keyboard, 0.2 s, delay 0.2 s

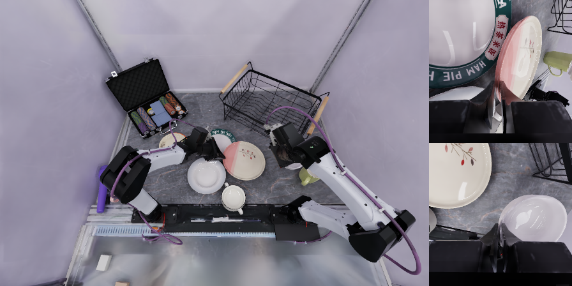R 251 681 301, 0 89 45, 92 -18 36, 6. L 15 783 367, 66 68 31, 72 -70 0, 8. Camera 851, -2 87 49, 100 3 0

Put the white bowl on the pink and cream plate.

R> x6 L> d26 f6 s7 k1 e5 x8
